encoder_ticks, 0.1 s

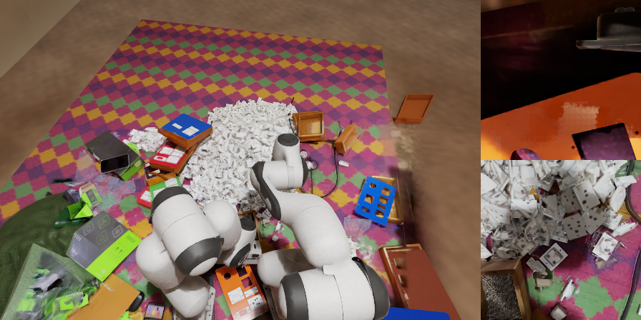R joints -1 -37 0 -158 0 120 45, 331 -198 314, -1 0 -100, -2 -100 0, 77. L joints -51 2 -13 -175 -23 157 5, 89 7 56, -28 21 -94, -5 -98 -20, 39. Camera -188 -7 1265, 56 -4 -82, -9 -100 -1
2035,1624,2051,246,2052,3416,2563,77,1463,2073,1905,58,1785,3832,2105,39

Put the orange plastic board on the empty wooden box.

2035,1624,2051,246,2052,3416,2563,77,1453,2093,1869,73,1631,3883,2126,46
